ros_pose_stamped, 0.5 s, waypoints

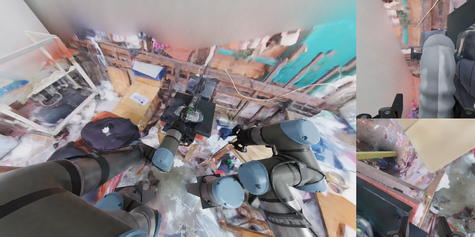R 231 -360 224, 30 4 -95, -95 14 -29, 39. L 397 -113 284, 85 -48 -22, -19 11 -98, 58. Camera 53 5 747, 55 -12 -83, -12 -99 7
right_pose: {position: {x: 0.2312, y: -0.3598, z: 0.2239}, orientation: {x: -0.651, y: 0.744, z: -0.083, w: 0.128}}
right_gripper: {position: 0.0394}
left_pose: {position: {x: 0.3970, y: -0.1132, z: 0.2844}, orientation: {x: -0.394, y: 0.675, z: -0.538, w: 0.316}}
left_gripper: {position: 0.0583}

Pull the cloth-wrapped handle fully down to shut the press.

right_pose: {position: {x: 0.2299, y: -0.3569, z: 0.2076}, orientation: {x: -0.618, y: 0.772, z: -0.068, w: 0.133}}
right_gripper: {position: 0.0397}
left_pose: {position: {x: 0.3917, y: -0.1096, z: 0.2502}, orientation: {x: -0.389, y: 0.665, z: -0.549, w: 0.324}}
left_gripper: {position: 0.0580}
